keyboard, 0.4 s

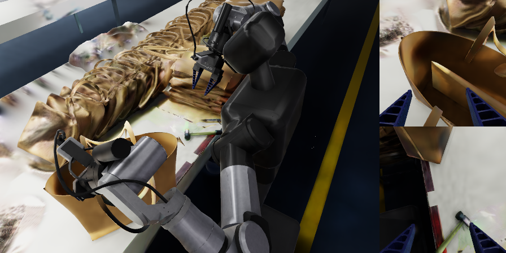R 36 606 783, -41 79 -46, -72 3 70, 63. L -279 559 358, -65 63 42, 49 -7 87, 65. Camera 919, 0 72 69, 100 1 0

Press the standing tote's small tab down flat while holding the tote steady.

R> a24 s105 k8 q14 j6 x41 L> a58 f28 s25 k8 q13 l11 x16
